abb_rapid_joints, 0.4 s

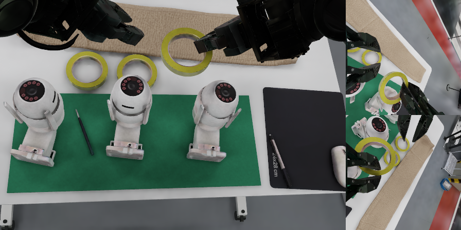R joints -83 -50 70 -95 -106 68 -27, 550 -178 235, 43 25 -87, 53 -85 1, 16. L joints -71 23 -53 -90 63 75 -2, 573 -28 242, 38 -52 -77, -81 -59 0, 33. Camera 152 -3 851, 35 -15 -93, -5 -99 14
T_ROB_R: MoveAbsJ [-82.6,-50.4,70.2,-94.6,-105.8,68.4,-27.0], vmax, fine, tool0;
T_ROB_R: g_MoveTo 16.1;
T_ROB_L: MoveAbsJ [-70.7,23.3,-53.0,-89.9,63.5,74.6,-1.7], vmax, fine, tool0;
T_ROB_L: g_MoveTo 32.9;

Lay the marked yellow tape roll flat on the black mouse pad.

T_ROB_R: MoveAbsJ [-81.9,-57.8,69.2,-97.1,-101.8,68.6,-20.9], vmax, fine, tool0;
T_ROB_R: g_MoveTo 0.0;
T_ROB_L: MoveAbsJ [-71.7,24.8,-56.9,-87.8,66.6,71.8,0.6], vmax, fine, tool0;
T_ROB_L: g_MoveTo 33.9;
